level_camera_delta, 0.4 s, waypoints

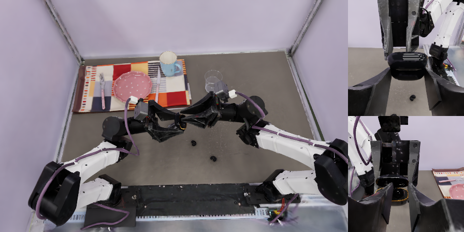R 6 635 368, -97 -24 -2, -2 3 100, 26. L -15 663 353, 97 -25 2, 2 -2 -100, 54. Camera 951, -4 87 50, 100 5 0

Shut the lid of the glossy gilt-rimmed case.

R521489493501500487499 L500500500500500500459
